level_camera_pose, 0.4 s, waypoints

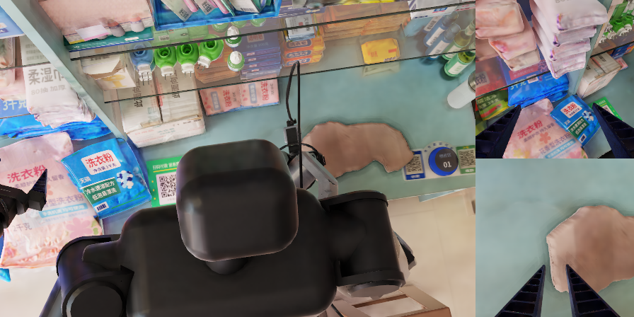R 177 1582 265, 13 92 37, 97 -20 16, 31. L -457 1232 190, 21 56 80, 97 -2 -24, 103. Camera 1628, 0 99 17, 100 0 0
R544895316513592537597480516031 L386808298521556580597498476103

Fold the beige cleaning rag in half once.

R544899316512592538597480517030
